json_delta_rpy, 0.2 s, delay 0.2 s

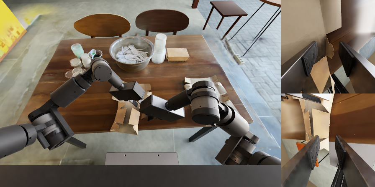R 372 -23 82, 9 49 -87, -8 -87 -50, 26. L 467 13 37, -10 -51 -86, -27 -82 51, 36. Base. Head 0 56. Camera 149 1 618, 55 1 -83, 0 -100 -1

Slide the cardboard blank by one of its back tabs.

{"right": {"grip": 0.30}, "left": {"position": {"x": 0.4, "y": 1.4, "z": 0.6}, "rotation": {"roll": -0.1, "pitch": -0.1, "yaw": 0.1}, "grip": 0.00}}
